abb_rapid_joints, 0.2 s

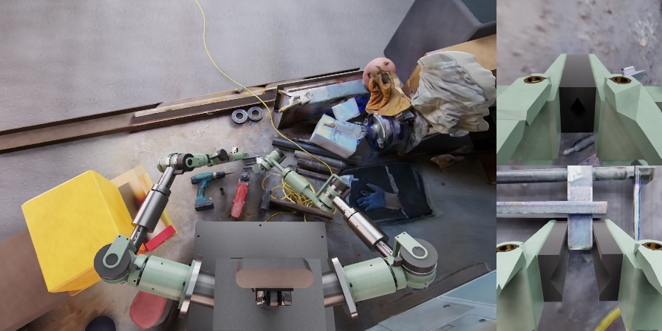R joints 153 -105 -127 -25 23 63 37, 554 -12 26, 32 5 -95, 15 -99 0, 15. L joints 8 94 -131 48 -16 -1 14, 635 67 28, 42 -51 -75, -9 -84 53, 0. Camera 2 56 1491, 36 0 -93, 1 -100 1
T_ROB_R: MoveAbsJ [153.1,-105.2,-127.5,-24.7,23.1,63.4,36.9], vmax, fine, tool0;
T_ROB_R: g_MoveTo 14.9;
T_ROB_L: MoveAbsJ [7.9,93.7,-131.5,48.4,-16.5,-1.3,13.6], vmax, fine, tool0;
T_ROB_L: g_MoveTo 0.0;

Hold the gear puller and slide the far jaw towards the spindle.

T_ROB_R: g_MoveTo 0.0;
T_ROB_L: MoveAbsJ [7.9,93.0,-132.5,49.2,-15.8,-1.0,14.2], vmax, fine, tool0;
